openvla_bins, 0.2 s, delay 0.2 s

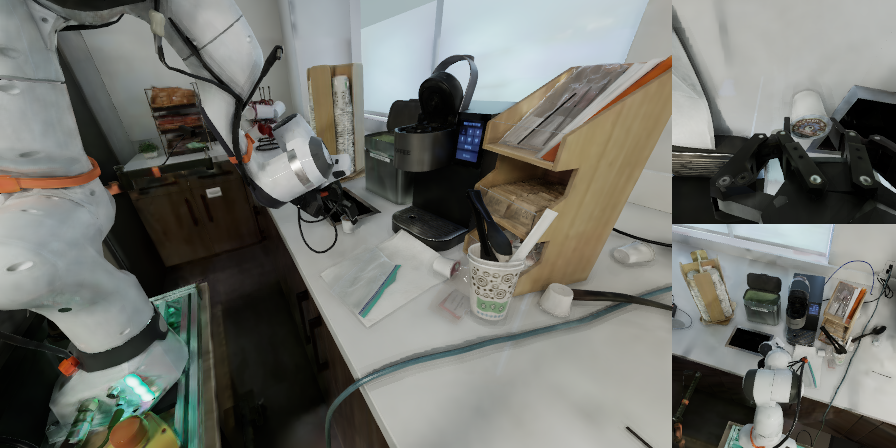R 40 -19 797, 46 60 66, -57 -36 73, 49. Camera 423, -8 -87 -49

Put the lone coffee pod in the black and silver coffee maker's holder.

127 116 120 128 128 128 28
